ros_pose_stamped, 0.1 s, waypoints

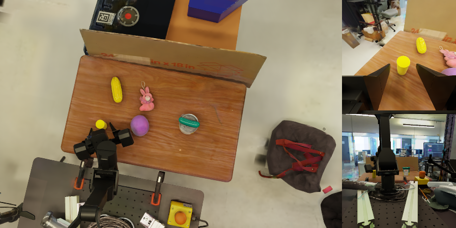R 391 108 55, 71 42 -57, 51 -86 0, 60. Camera 321 -144 1379, 13 3 -99, 23 -97 0
pose: {position: {x: 0.3907, y: 0.1080, z: 0.0547}, orientation: {x: -0.856, y: -0.233, z: -0.446, w: 0.121}}
gripper: {position: 0.0600}

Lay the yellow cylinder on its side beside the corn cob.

pose: {position: {x: 0.3977, y: 0.1119, z: 0.0445}, orientation: {x: -0.856, y: -0.231, z: -0.447, w: 0.121}}
gripper: {position: 0.0457}
